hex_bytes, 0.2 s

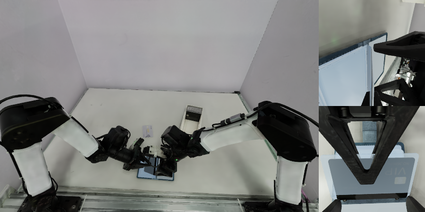R 6 637 352, -57 82 6, 10 0 100, 77. L -39 629 351, 85 52 -7, 52 -85 -2, 3. Camera 664, 1 65 76, 100 -2 0

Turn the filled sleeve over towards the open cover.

80B7FD7F98008008003788067F27F98198027F0FFF
